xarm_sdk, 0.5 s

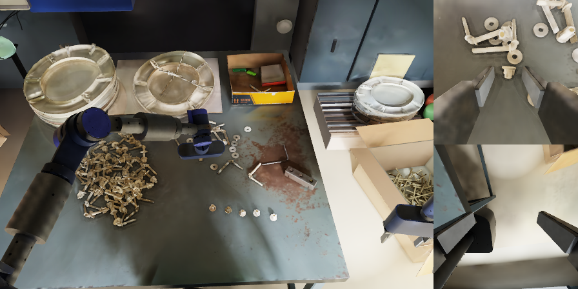R 420 -464 117, 1 1 -100, 1 -100 -1, 90. L 717 194 38, 48 13 -87, 25 -97 -1, 40. Camera -71 23 1086, 63 9 -77, 13 -99 0
right.set_servo_cartesian([419.8, -464.2, 117.4, -179.6, -0.3, 0.3])
right.set_gripper_position(848)
left.set_servo_cartesian([717.2, 194.1, 37.5, -179.6, -29.7, 14.5])
left.set_gripper_position(376)

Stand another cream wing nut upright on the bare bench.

right.set_servo_cartesian([419.6, -464.1, 117.4, -179.6, -0.3, 0.3])
left.set_servo_cartesian([720.8, 194.4, 23.6, -179.8, -29.9, 14.4])
left.set_gripper_position(366)
